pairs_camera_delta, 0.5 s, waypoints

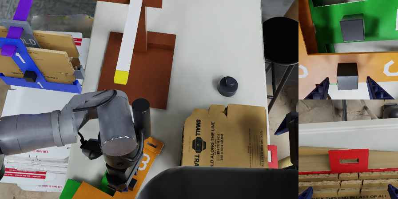R 334 134 759, -9 35 93, -11 93 -36, 95. L -51 218 791, 1 62 79, 43 -71 56, 49. Camera 891, 0 -36 -93

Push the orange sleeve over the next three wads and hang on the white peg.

R: position x=+0 y=+0 z=+0 rotation rx=+0.0 ry=+0.0 rz=+0.1 grip=+1 | L: position x=+0 y=+5 z=+7 rotation rx=-0.7 ry=+0.4 rz=-0.1 grip=+1
